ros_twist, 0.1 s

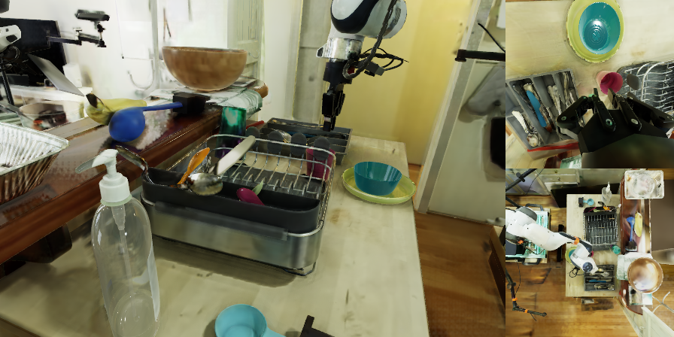R 551 -228 142, 1 16 -99, 10 98 16, 31. Camera 420 618 407, 34 -83 -43, -92 -40 4

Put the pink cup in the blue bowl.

twist: {linear: {x: -0.004, y: 0.028, z: -0.113}, angular: {x: 0.00, y: 0.00, z: 0.00}}
gripper: {position: 0.030}
